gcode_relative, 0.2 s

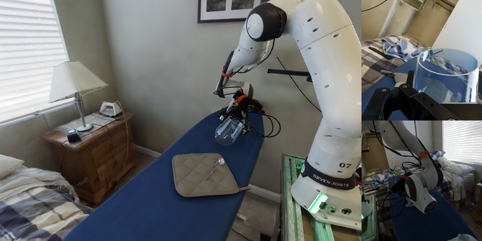R 311 -54 104, -10 99 4, 88 6 48, 81. Camera 206 586 435, 42 -80 -43, -89 -45 -2

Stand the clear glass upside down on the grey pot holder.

G91 G1 X0.2 Y0.1 Z0.4 A0.0 B0.0 C0.0 S41.7
